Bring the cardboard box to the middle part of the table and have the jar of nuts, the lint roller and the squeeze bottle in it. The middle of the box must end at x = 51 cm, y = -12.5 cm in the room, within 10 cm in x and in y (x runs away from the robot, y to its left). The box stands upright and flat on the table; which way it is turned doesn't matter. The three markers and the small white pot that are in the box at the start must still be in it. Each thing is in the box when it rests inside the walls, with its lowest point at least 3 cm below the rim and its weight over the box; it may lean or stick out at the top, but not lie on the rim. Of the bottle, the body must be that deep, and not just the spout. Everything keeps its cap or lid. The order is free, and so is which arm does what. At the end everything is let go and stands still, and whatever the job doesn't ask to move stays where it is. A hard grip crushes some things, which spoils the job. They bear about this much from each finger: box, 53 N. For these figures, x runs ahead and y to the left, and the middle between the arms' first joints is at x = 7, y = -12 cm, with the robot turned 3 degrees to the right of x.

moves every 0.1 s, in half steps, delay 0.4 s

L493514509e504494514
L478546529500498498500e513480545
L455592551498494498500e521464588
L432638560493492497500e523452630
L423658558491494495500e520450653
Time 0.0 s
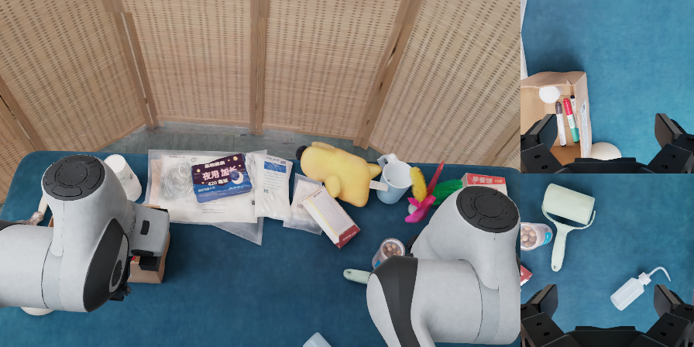C560 R567708308503600498497498400085e561622192 L442705318498600502492502400085e437622200

L435638542489496495500e510460640
L461594526491498495500e502474601
L486550516495500497500
L499518510
L503502508
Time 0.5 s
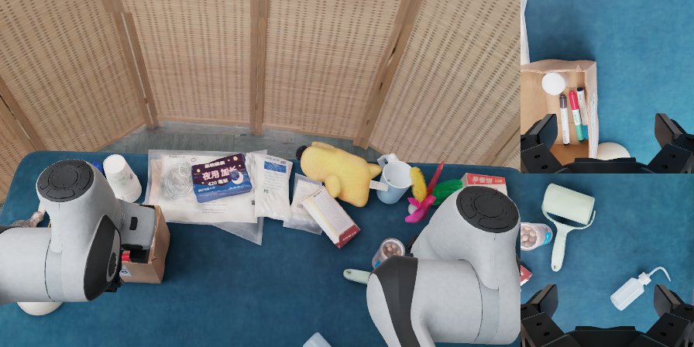C560 R567708308503600498497498400085e561622192 L433720326498600503497503400085e440618210

L503498506
L503500504
hold
hold
hold
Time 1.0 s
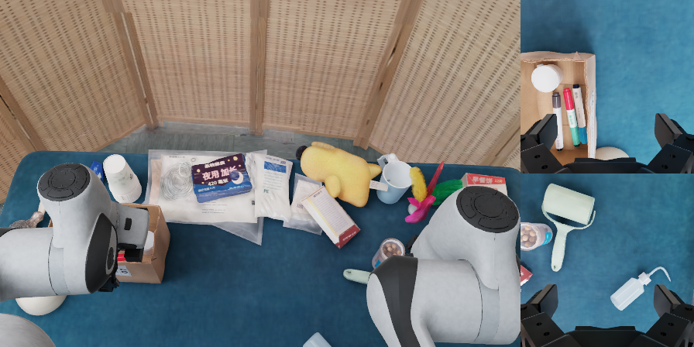C560 R567708308503600498497498400085e561622192 L430729328499600500498500400085e440615221

hold
hold
hold
hold
hold
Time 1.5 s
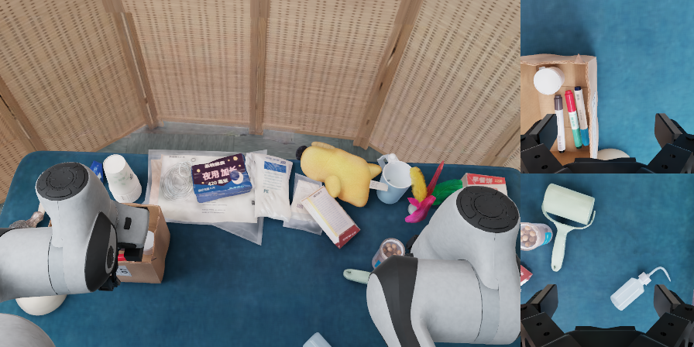C560 R567708308503600498497498400085e561622192 L430729329500600501497501400085e440615221

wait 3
L475512510500500500485
L448524520500500500485
L425534527498500500488
L414546531498500500482
L412554531498500500484
L416558532496502503488
L439574525496502503487
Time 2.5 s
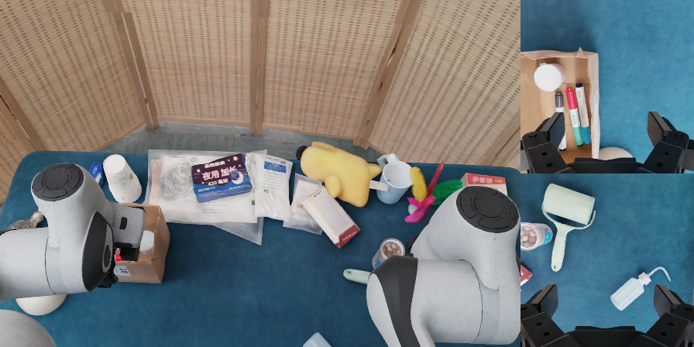C560 R567708308503600498497498400085e561622192 L426731330500600501497501400070e439615225

L462584518496502503491
L481590511496502503493
L493572507
L501554504
L506536501
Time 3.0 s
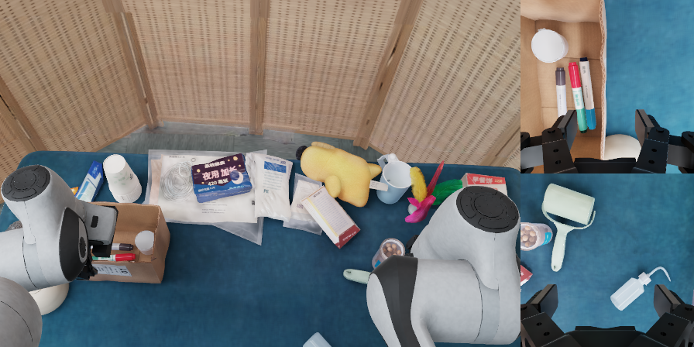C560 R567708308503600498497498400085e561622192 L413741334502600502498502400048e436614237

L506518501500502502460
L506506501500502502460
L508500501502502502460
L508498501502502502467
L508498501500502502476
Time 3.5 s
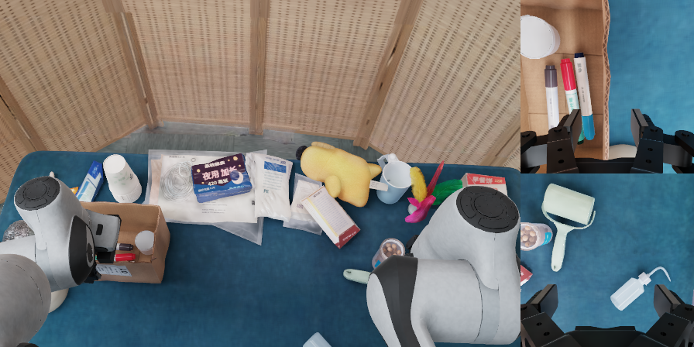C560 R567708308503600498497498400085e561622192 L412753335501600500498500400043e434615248

L508498499500502502485
L508498497500502502494
L508500497
L508498497
L508498497
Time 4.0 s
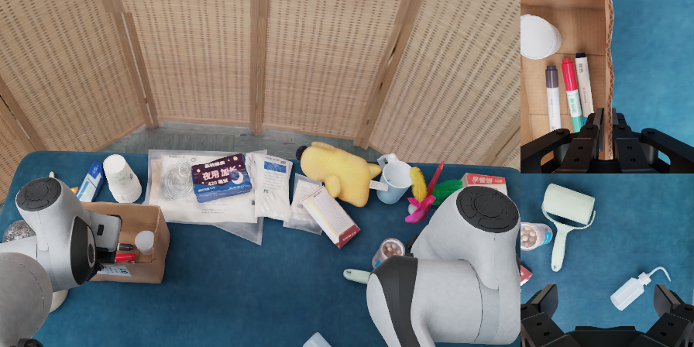C560 R567708308503600498497498400085e561622192 L412754335501600500498500400005e434615249

L508498497
L508498497
L508498497
L508498497
L509482495
L513468494
L515452492
L517436489
L513442490
L507450491
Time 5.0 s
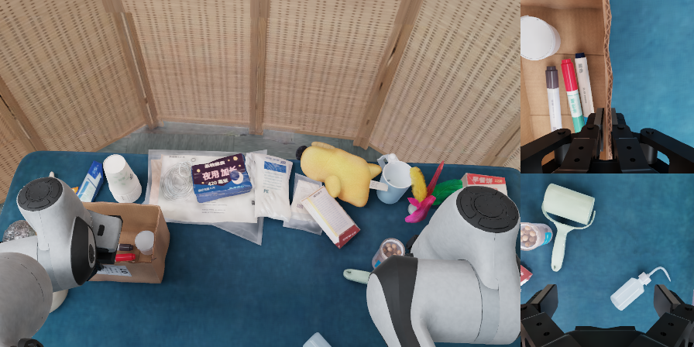C560 R567708308503600498497498400085e561622192 L412753336500600500496500400004e434615248

L501464492
L501476490
L501480490
L501482490
L499482492
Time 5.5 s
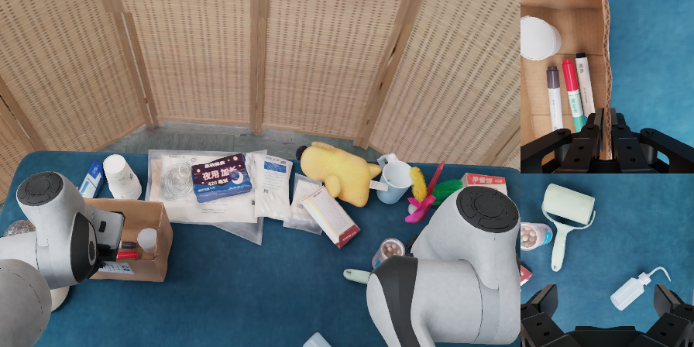C560 R567708308503600498497498400085e561622192 L414748335501600501495501400004e435614244

L499484494
L499490496
hold
hold
L498504502
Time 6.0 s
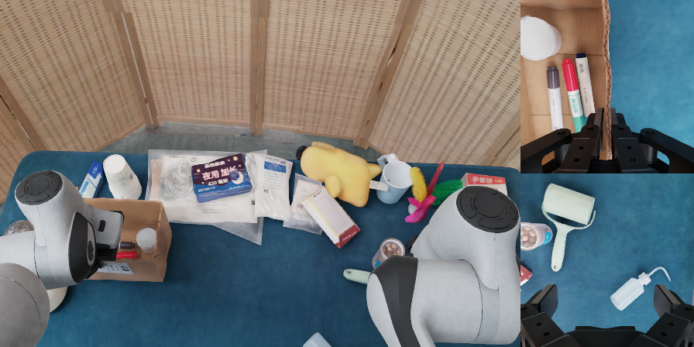C560 R567708308503600498497498400085e561622192 L414746335500600500497500400004e435614242

L498504502
L499504504
L499504504
L499504504
L499504504
L499504504
L499504504
L499504504
L499504504
L499502504
L499500506
L499498506
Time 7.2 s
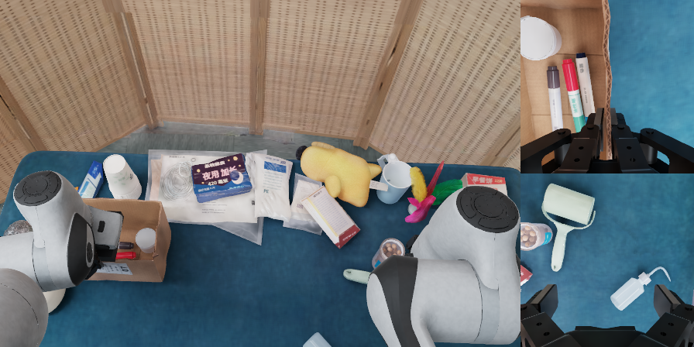C560 R567708308503600498497498400085e561622192 L414745334500600500497500400004e436614240

L499498504
hold
hold
hold
L522500497500516500496
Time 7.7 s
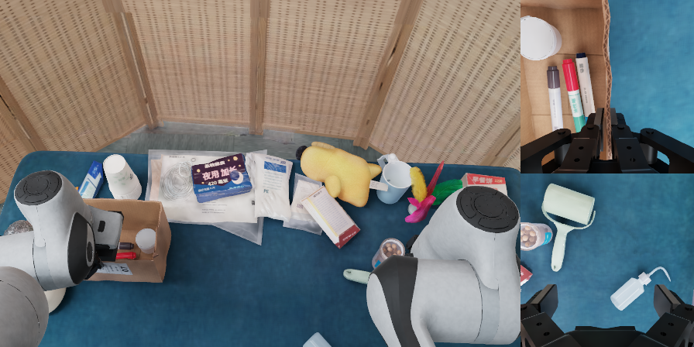C560 R567708308503600498497498400085e561622192 L414745334500600500497500400004e436614241

L543502492500532500496
L563502489500548500496
L574502483500554498496
L577500477500556498496
L575496475502558498496
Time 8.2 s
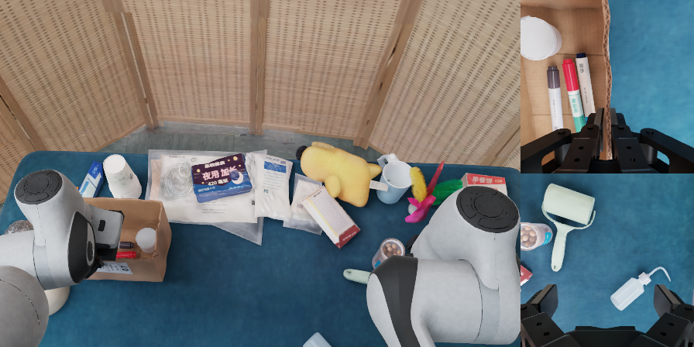C560 R567708308503600498497498400085e561622192 L415745335500600500493500400004e436614241

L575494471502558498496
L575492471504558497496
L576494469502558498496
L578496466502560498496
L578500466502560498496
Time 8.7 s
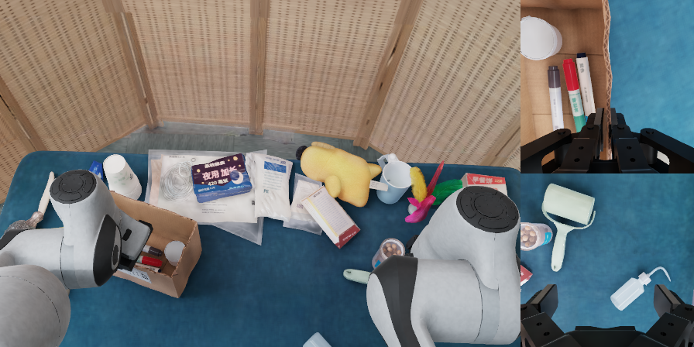C560 R567708308503600498497498400085e561622192 L427746334499600499464499407004e437614241

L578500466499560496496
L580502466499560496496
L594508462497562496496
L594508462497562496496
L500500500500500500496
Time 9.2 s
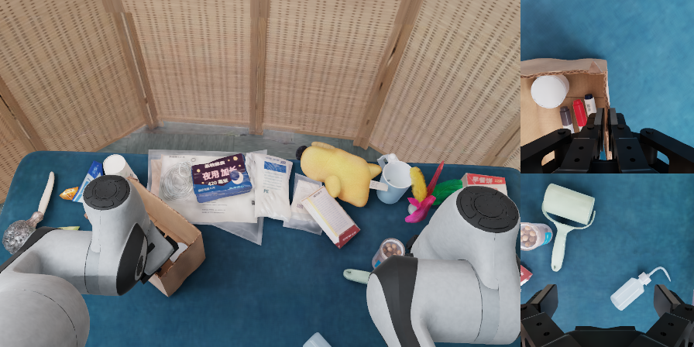C560 R567708308503600498497498400085e561622192 L439745333498600500435499424004e438614237

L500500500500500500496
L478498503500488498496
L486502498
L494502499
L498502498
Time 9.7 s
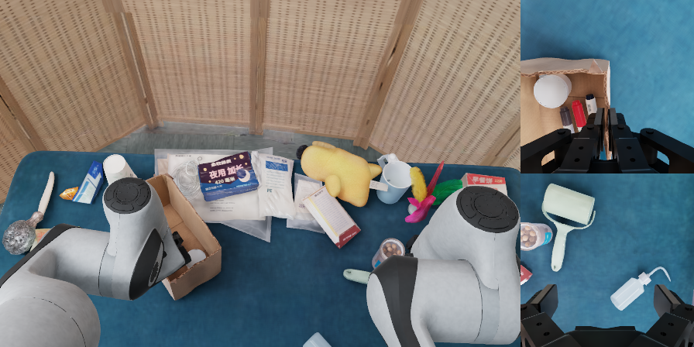C560 R567708308503600498497498400085e561622192 L446744332498600501421499438004e438614235

hold
hold
hold
hold
hold
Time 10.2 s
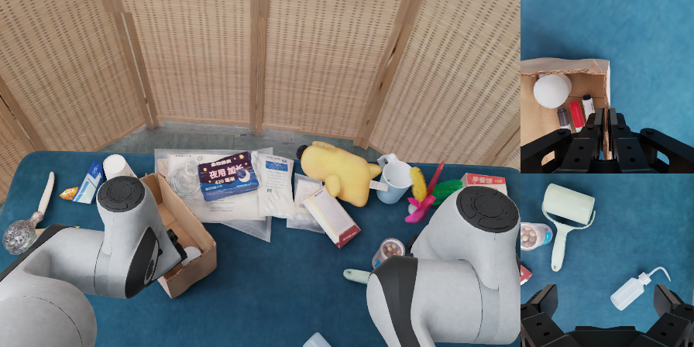C560 R567708308503600498497498400085e561622192 L444744333498600501423499436004e438614235

hold
hold
L500498500500502500536
L500498500500502500536
L500498498500502500534
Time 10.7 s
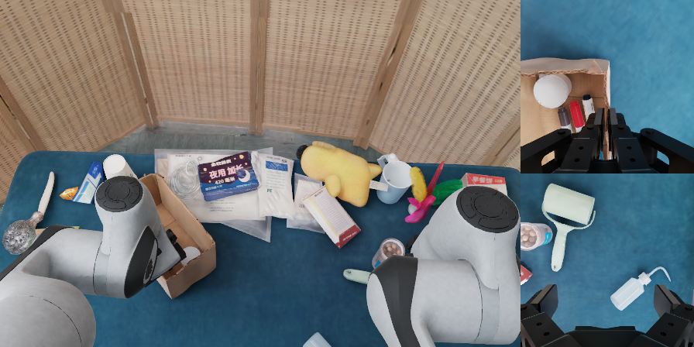C560 R567708308503600498497498400085e561622192 L444744333498600501424499435004e438614235

L499500496500500500525
L499502494500500500517
L499504494498500500509
L499504494
L499504494
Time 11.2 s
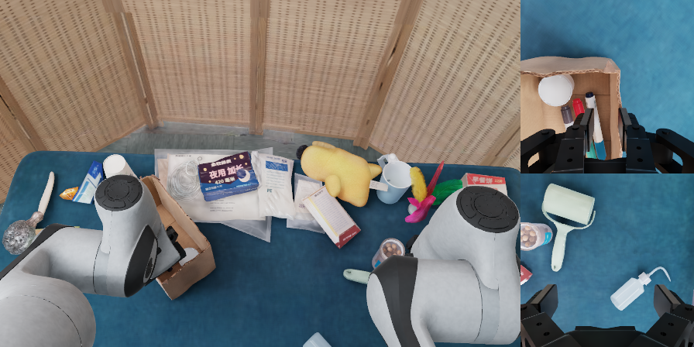C560 R567708308503600498497498400085e561622192 L444744333498600502424500435027e438614235

L499504494
L499502494
L499502494
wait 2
L479504521500498502500
L460508544
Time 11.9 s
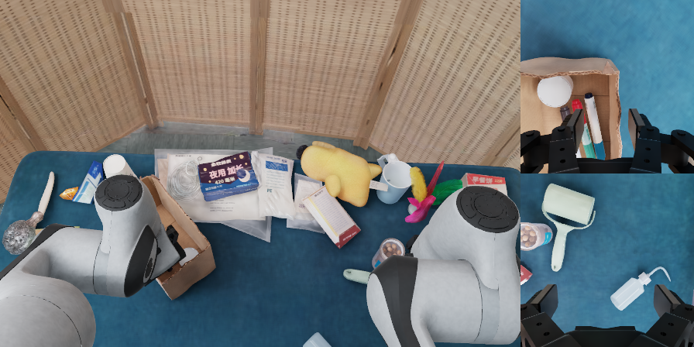C560 R567708308503600498497498400085e561622192 L444744333498600501424499435040e438614235

L448510558503498504500
L438520576503498506505
L433530584501498508505
L441532581501498508500
L462540560501500508500
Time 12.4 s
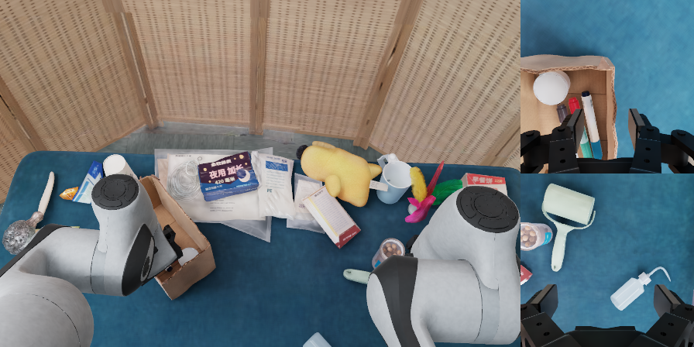C560 R567708308503600498497498400085e561622192 L441744334498600501425499434040e438614237

L483546539
L498536525503502504460
L501524518503502504460
L501510518503500504460
L501502518505500503467
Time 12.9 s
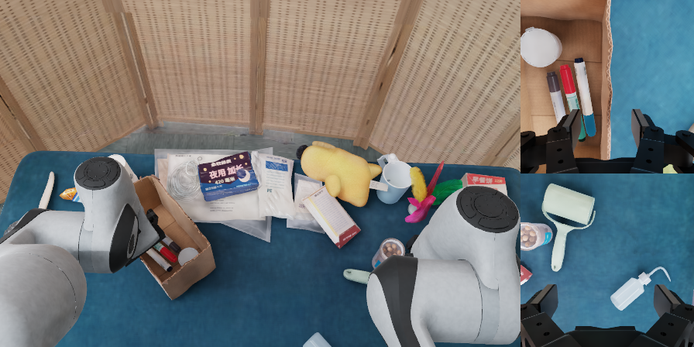C560 R567708308503600498497498400085e561622192 L432748343496600501426498433046e437615248

L501500518505500503476
L501500518505500503485
L502502516503500504494
L499506506
L501506504
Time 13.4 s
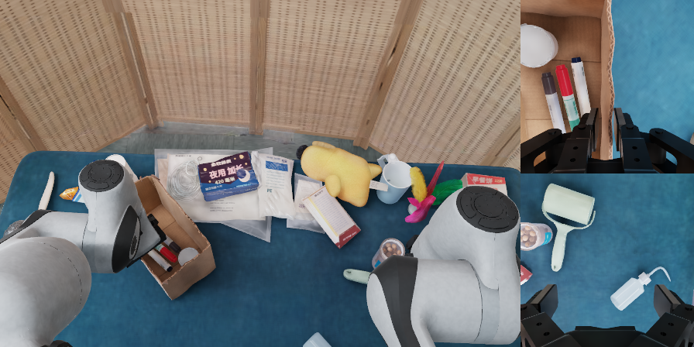C560 R567708308503600498497498400085e561622192 L431751343496600500426497433011e437616252

L501506504
L501506504
L501506504
L501506504
L501506504
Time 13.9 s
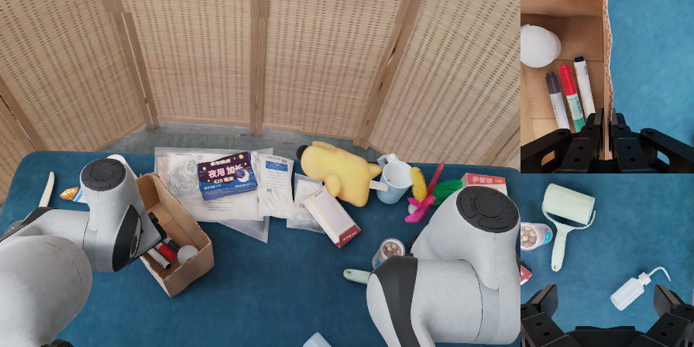C560 R567708308503600498497498400085e561622192 L431751345495600502425497434005e437616252

L500486502498498498496
L500468500497498494496
L498454486497498490496
L494444471496498486496
L496448470498500488496
L498456474499502490496
L503466479501502492496
L507476481501502494496
L508480483501502494496
L508482483501502494496
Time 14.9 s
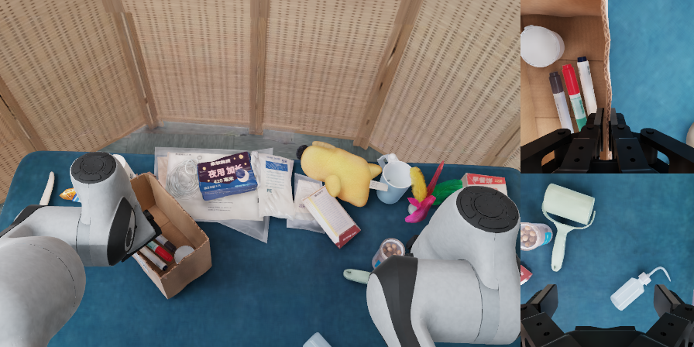C560 R567708308503600498497498400085e561622192 L430747344498600499426498433004e437615250

L506482485
L502484488
L501490492
L499496496
hold
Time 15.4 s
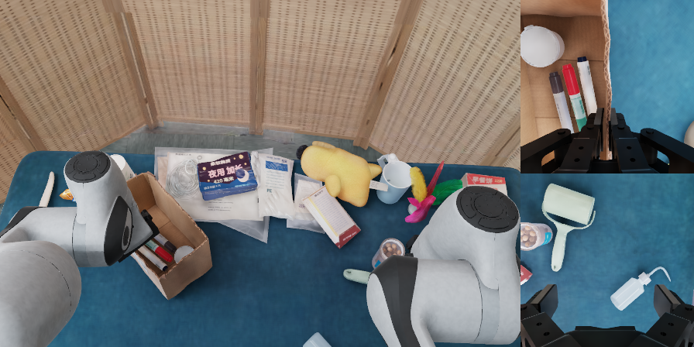C560 R567708308503600498497498400085e561622192 L430745343500600499426499433004e437615247

L498504502
L499506504
L499504504
L499504506
L499504506
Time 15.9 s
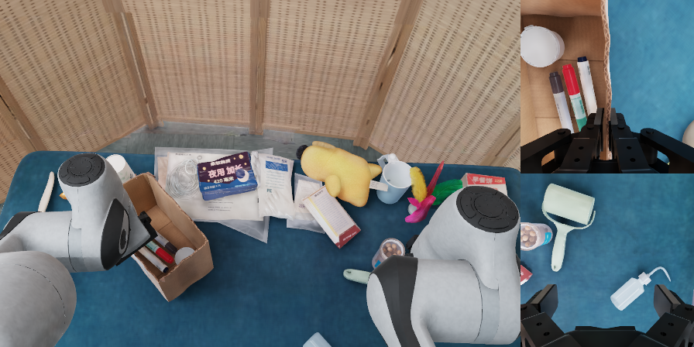C560 R567708308503600498497498400085e561622192 L431743341501600500426501433004e437614243

L499504506
L499504506
L499504506
L499502506
L499502506
L499500506
L499500504
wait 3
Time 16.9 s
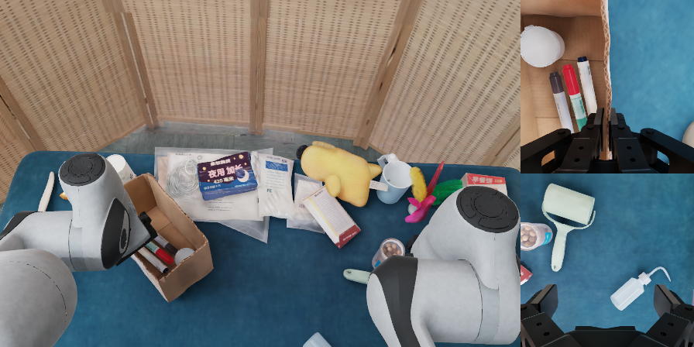C560 R567708308503600498497498400085e561622192 L431744341501600500426500433004e437614244

hold
L528500486500512500496
L555500474500524502496
L564500468502526502496
L581500458502532502496
L586496449504534501496
L572492453504530499496
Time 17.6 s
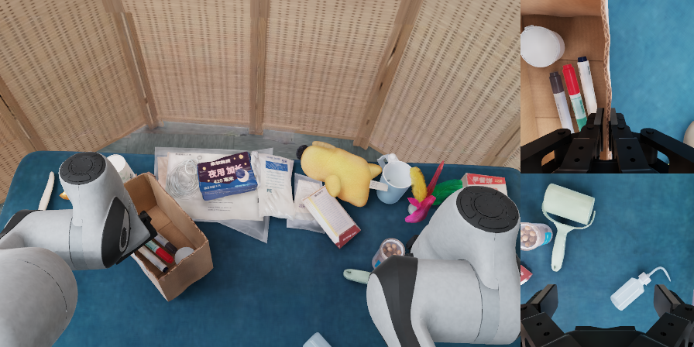C560 R567708308503600498497498400085e561622192 L431744342501600499424500435004e437614244

L575490449506532499496
L577490446506536499496
L568492452506532499496
L575492449506532499496
L579494448506534499496
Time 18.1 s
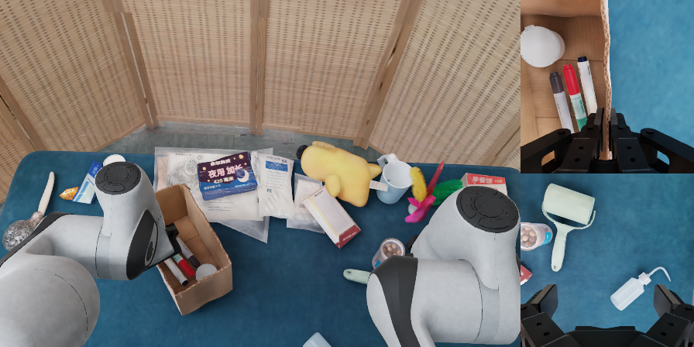C560 R567708308503600498497498400085e561622192 L446745336500600498413499451004e438614241

L570494453506530499496
L574496451506532499496
L577496448506534499496
L566496452504528499496
L556508457504526499496
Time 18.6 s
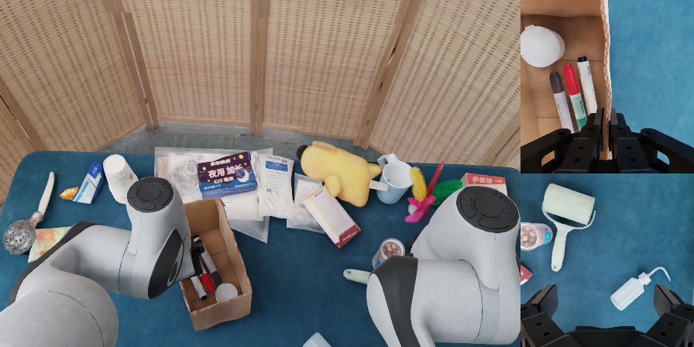C560 R567708308503600498497498400085e561622192 L458745331500600499405499468004e439614237

L543520463504524499496
L525530474504518497496
L509538480504512497496
L500534488502506498496
L499528492
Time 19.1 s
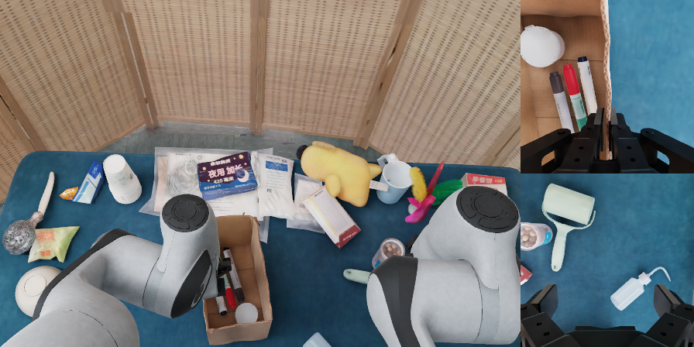C560 R567708308503600498497498400085e561622192 L471746325499600500401499485004e440614234

L497520494
L495514497
L497512496502502500526
L497512496502502500526
L499512496502502500523
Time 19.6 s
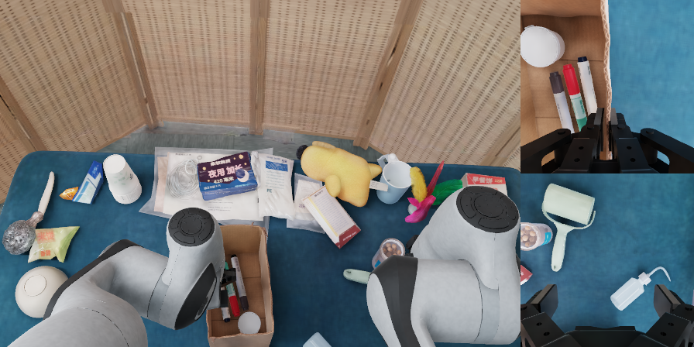C560 R567708308503600498497498400085e561622192 L472750323500600501400500491004e441614236

L497512494500502500515
L497512492500502500507
L497512490
L497510490
L497508492
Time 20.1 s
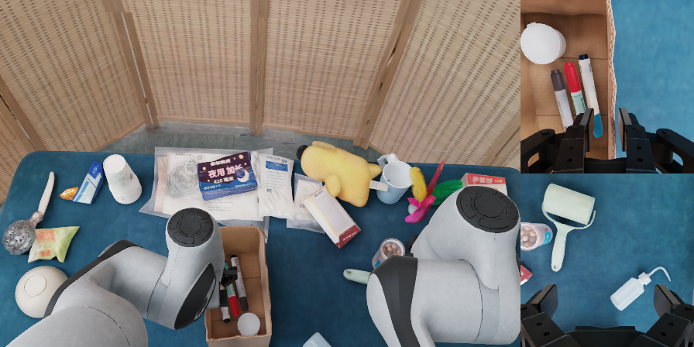C560 R567708308503600498497498400085e561622192 L472750323500600502400500491027e441614237

L497504496
L500500498
hold
hold
L500454500500500500514
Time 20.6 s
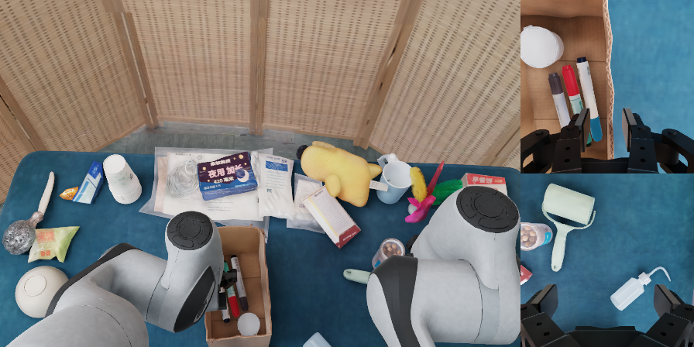C560 R567708308503600498497498400085e561622192 L472752322500600502400500492030e441614237

L500412500500500500514
L479376497499498494521
L460352492498496486512
L433352481499494476515
L415362472495494468508
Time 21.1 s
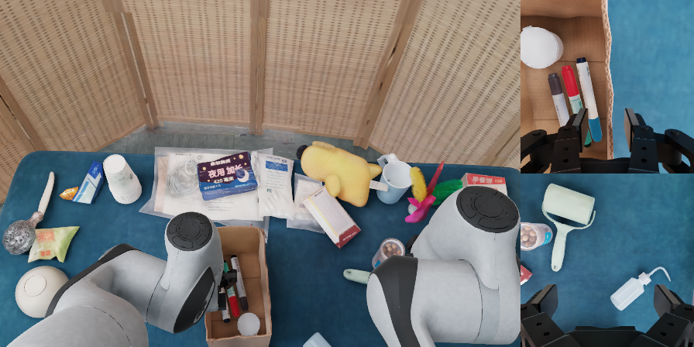C560 R567708308503600498497498400085e561622192 L472751322500600502400500492037e440614236

L406372465495494466510
L402380464495494464505
L404382465495494464510
L406382467495494462506
L409382469495494462509
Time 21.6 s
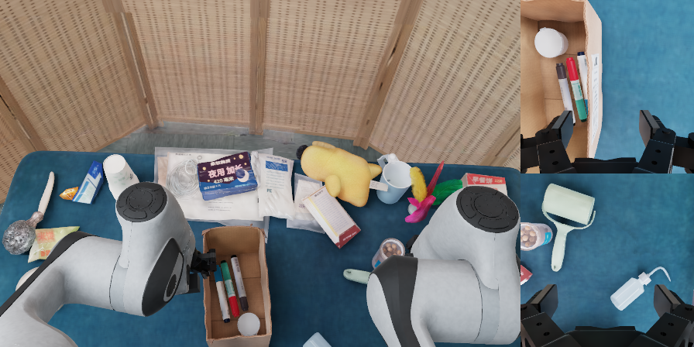C560 R567708308503600498497498400085e561622192 L462730323510599500401510489059e432616218

L409382471495494464505
L409384473493496465509
L409384473493496465505
L407384475493496465509
L405384475491496465505
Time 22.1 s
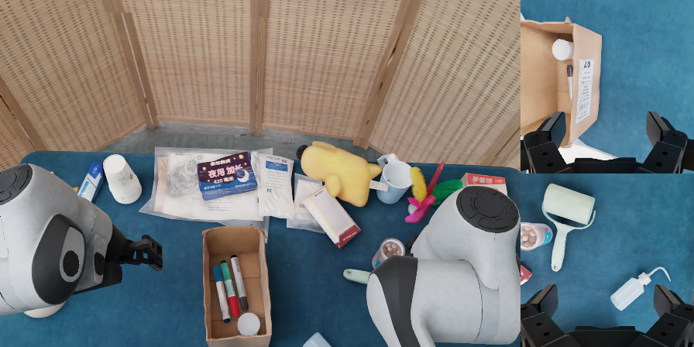C560 R567708308503600498497498400085e561622192 L443710318532595499407532484073e425622202

L435414481492498475505
L462446489492500485500
L489474495493502495500
L503490495492504499500
L505492495492504499500
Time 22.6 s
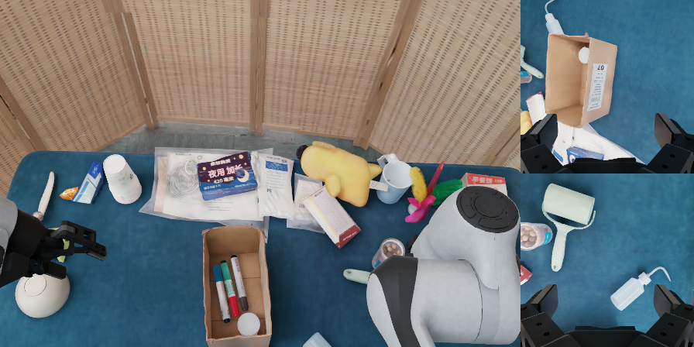C560 R567708308503600498497498400085e561622192 L425691314552585499417551479085e422624199

L505490495494504499500
L503490495
L500492498
L500494498
hold
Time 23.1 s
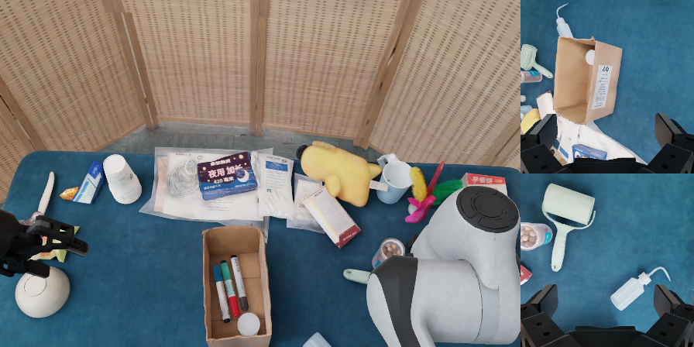C560 R567708308503600498497498400085e561622192 L422687314556583498419554478085e421624201

hold
hold
hold
R501504510e500494512
R505514536500496500500e500482542
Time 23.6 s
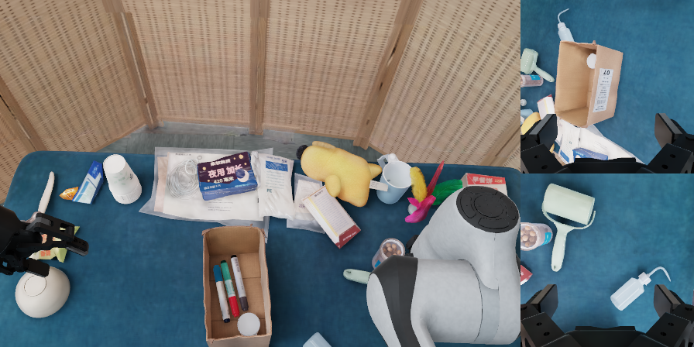C560 R567708308503600498497498400085e561622192 L422686314556583496419554478085e421623202

R513530575500494502500e501464589
R523554618500488502500e503452645
R534582653501486504500e506448697
R543610672499484504500e512456735
R549632673497484505500e518474750
R548642661497484505500e525494743
R542632635497486505500e524512711
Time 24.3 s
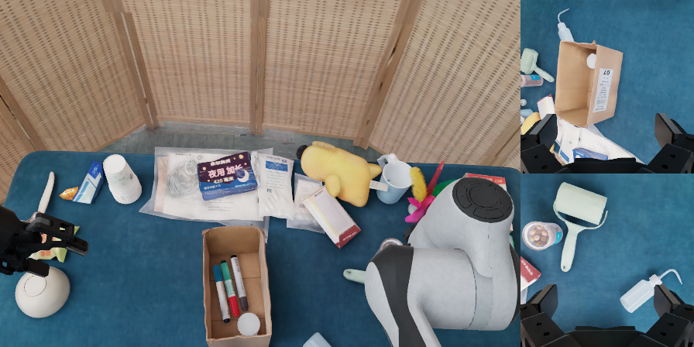C560 R568711316503600501500501400085e561619201 L422686314556583496419554478085e421623202

R531600603499488504500e521518657
R520560568501492504500e514516597
R512524541503494504500
R506502525
R503492518
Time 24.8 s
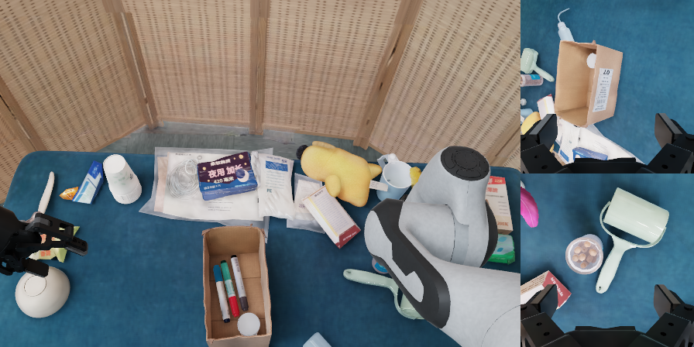C560 R575733341501600500508500400085e564614235 L422686314556583496419554478085e421623202

R502494514
R501496510
R503498508
R505500503
R502502502
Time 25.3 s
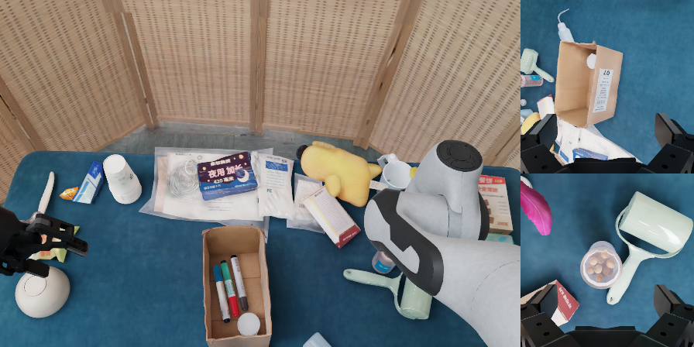C560 R577739347501600499510499400085e565616246 L422686313556583496419554478085e421623202

R500502502
hold
hold
R500532500
R500562500
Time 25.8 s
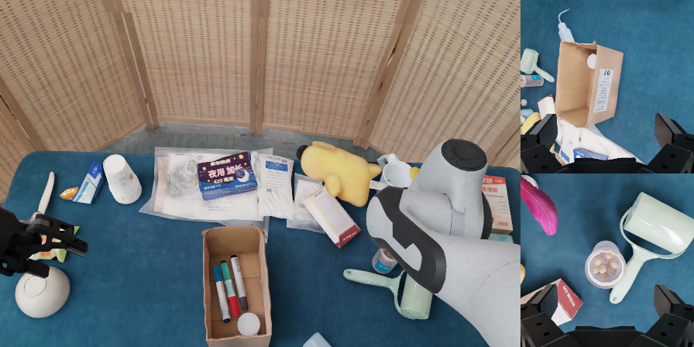C560 R578738348500600501511501401085e565616246 L422686313556583496419554478085e421623201

R500584500
R499602496
R499606496
R499602496
R499576496
R499552496
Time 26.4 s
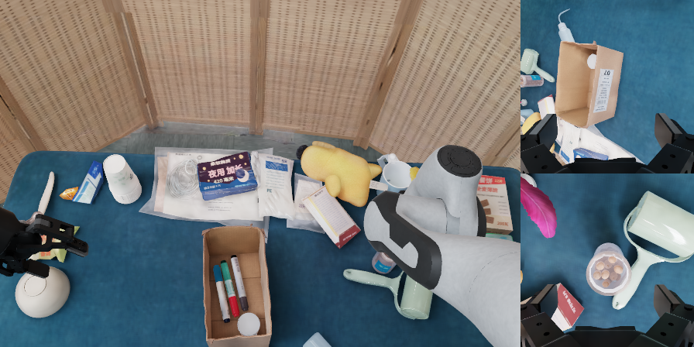C560 R578747349500600501511501401085e566618251 L422686313556583496419554478085e421623201

R499526496500500500485
R500508498500500500485
R498500498500500500488
hold
hold
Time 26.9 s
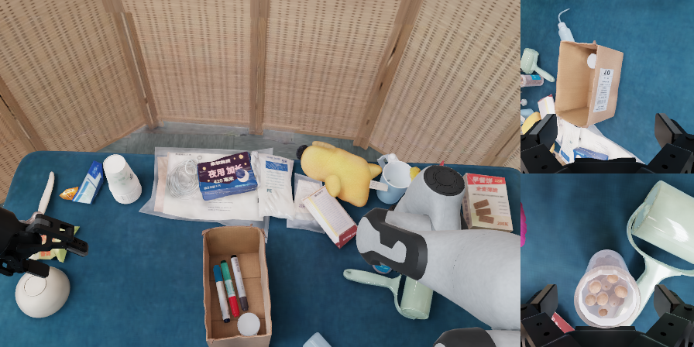C560 R578761348500600500511500401083e567621261 L422686313556583497419554478085e421623201

hold
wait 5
R500498498500500500460
R500498498500500500460
R500498498500500500460
R500498498500500500460
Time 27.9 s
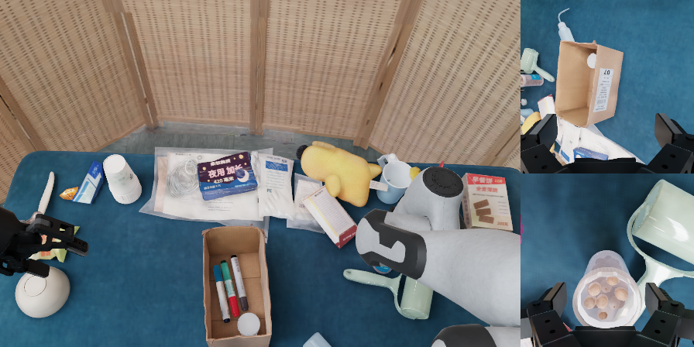C560 R578761348500600500511500401070e567622262 L422686313556583497419554478085e421623201

R500498498500500500460
R500498498500500500460
R500498498500500500460
hold
hold
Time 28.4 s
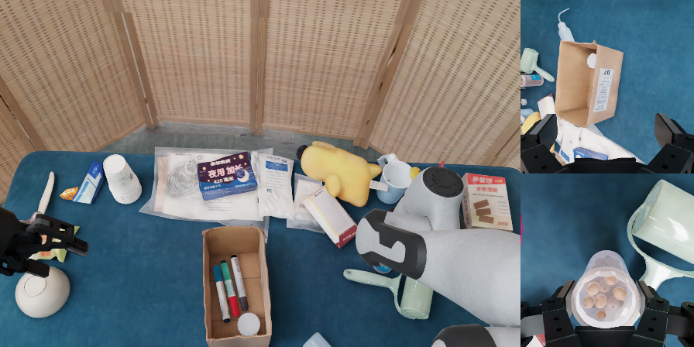C560 R578761348500600500511500401053e567622262 L422686313556583497419554478085e421623201

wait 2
R500452498
R498408498
R484370490
R469348482
R437356471
R409372461
R388394452
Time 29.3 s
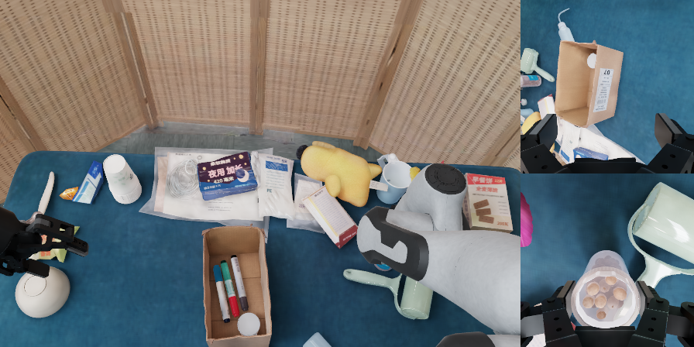C560 R578756349500600501511501401053e567620258 L422686313556583497419554478085e421623201

R379408443496504499490
R380416439496506499490
R384416438496506499490
R386416440498506498490
R388414439498508498490
